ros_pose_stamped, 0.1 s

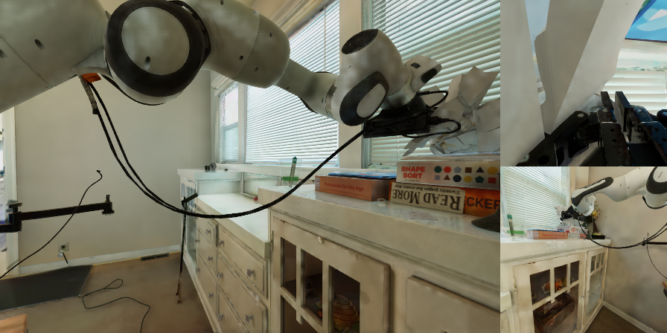R 952 -225 181, 88 -5 -47, 6 100 -1, 11. Camera 187 -447 114, 62 78 -3, 78 -62 -1
pose: {position: {x: 0.9516, y: -0.2247, z: 0.1805}, orientation: {x: 0.022, y: 0.856, z: -0.018, w: 0.516}}
gripper: {position: 0.0110}

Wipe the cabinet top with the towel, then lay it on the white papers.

pose: {position: {x: 0.9526, y: -0.2142, z: 0.1551}, orientation: {x: 0.005, y: 0.858, z: -0.004, w: 0.514}}
gripper: {position: 0.0000}
